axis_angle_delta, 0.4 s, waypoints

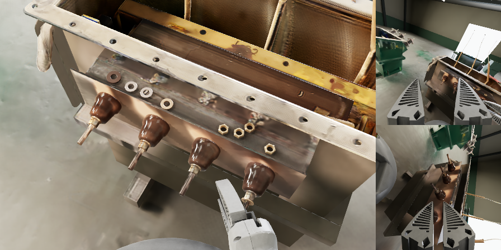R 451 -78 821, 79 23 -57, 53 20 82, 28. L 353 263 976, 93 0 -37, 13 -94 32, 119. Camera 246 -39 1433, 47 5 -88, 10 -100 0

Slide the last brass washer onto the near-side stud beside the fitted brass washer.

right position: 3.7 4.2 1.9; rotation: 0.78 0.29 -0.55 26.1; gripper: 2.9
left gripper: 11.9
